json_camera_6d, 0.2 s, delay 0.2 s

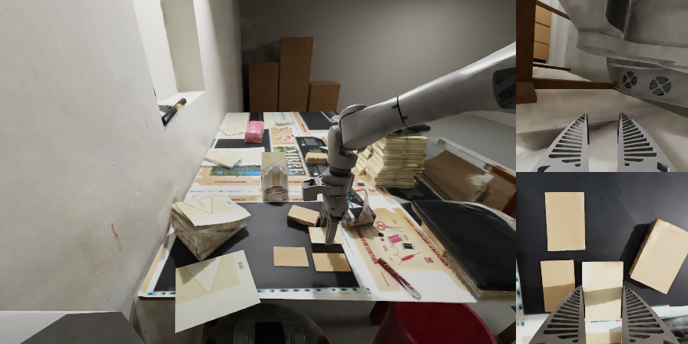R 228 204 700, 2 86 52, 4 -52 86, 64. L -210 591 459, -7 17 98, 21 97 -15, 53. Base. Camera 576, -1 -86 -51
{"right": {"position": [0.228, 0.204, 0.700], "rotation": [-0.999, -0.003, 0.046, 0.041, -0.516, 0.856], "gripper": 0.064}, "left": {"position": [-0.210, 0.591, 0.459], "rotation": [0.974, -0.200, 0.104, 0.214, 0.965, -0.150], "gripper": 0.053}, "base": [0.000, 0.000, 0.000]}

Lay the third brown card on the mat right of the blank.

{"right": {"position": [0.230, 0.214, 0.704], "rotation": [-0.999, -0.004, 0.034, 0.031, -0.518, 0.855], "gripper": 0.062}, "left": {"position": [-0.210, 0.591, 0.459], "rotation": [0.974, -0.200, 0.104, 0.214, 0.965, -0.149], "gripper": 0.054}, "base": [0.000, 0.000, 0.000]}
